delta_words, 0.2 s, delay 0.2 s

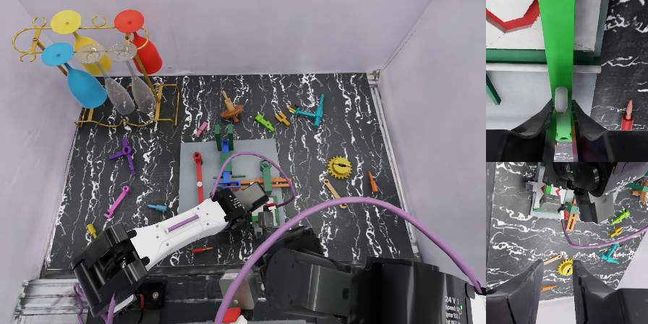R 77 479 34, -43 86 28, -28 -42 86, 30. L -47 799 128, 4 100 7, 4 7 -100, 14. Camera 839, 1 93 37, 100 -1 0

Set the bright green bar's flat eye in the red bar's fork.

R left 4 down 5 away 3 tipaway 2 cw 3 tipright 1 open 1 L left 12 down 7 near 10 tipnear 4 tipleft 3 close 14
